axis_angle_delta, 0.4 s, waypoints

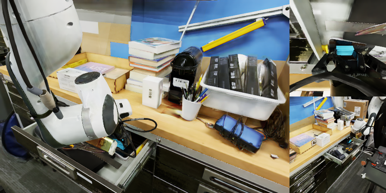R 564 -39 241, 33 0 -94, -5 100 -1, 64. Camera 175 -380 730, 76 45 -47, 52 -85 4

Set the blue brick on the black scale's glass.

position: 0.5 0.2 -0.9; rotation: 0.87 -0.49 0.05 0.8; gripper: 2.3
